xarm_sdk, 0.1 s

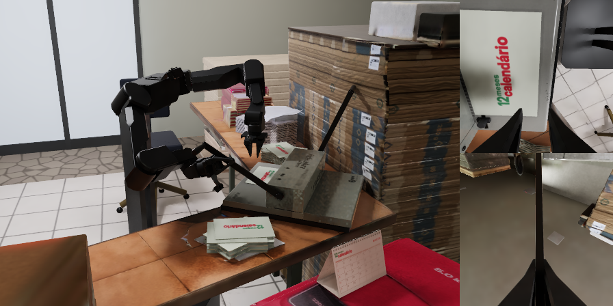R 427 -229 217, 94 -6 35, 8 100 -2, 7. L 431 52 148, 1 0 -100, -100 0 -1, 29. Camera 942 -1669 807, -32 88 -34, 94 34 0
right.set_servo_cartesian([427.3, -229.4, 217.2, -3.5, 69.5, -7.6])
right.set_gripper_position(63)
left.set_servo_cartesian([431.0, 52.1, 147.8, -179.4, 0.1, -89.8])
left.set_gripper_position(244)

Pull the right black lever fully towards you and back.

right.set_servo_cartesian([419.5, -228.4, 208.6, -3.3, 69.1, -7.4])
right.set_gripper_position(0)
left.set_servo_cartesian([432.6, 49.6, 132.6, -179.4, 0.6, -89.9])
left.set_gripper_position(255)
